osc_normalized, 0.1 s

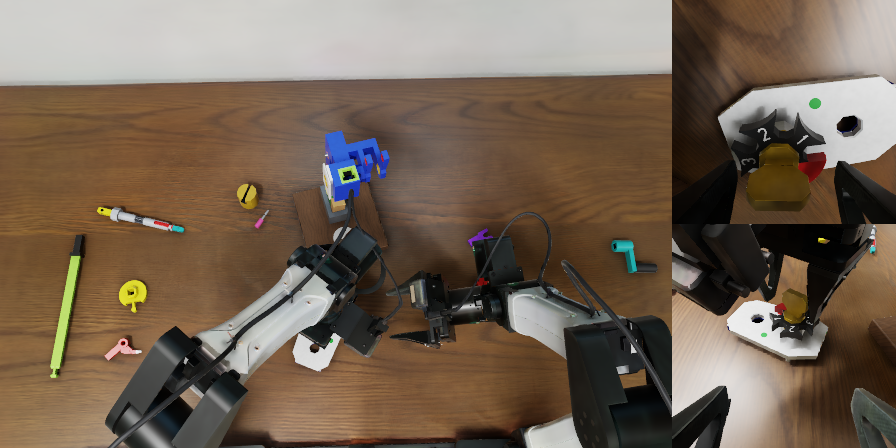R 231 -64 80, -2 93 -38, 100 2 1, 69. L 231 55 60, 0 1 -100, -84 55 1, 54. Camera 50 42 932, 38 -1 -93, -3 -100 0

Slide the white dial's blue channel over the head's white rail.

[0.000, 0.000, 0.000, 0.000, 0.000, 0.000, -1.00, 0.001, 0.006, 0.005, 0.000, 0.000, 0.000, -0.21]
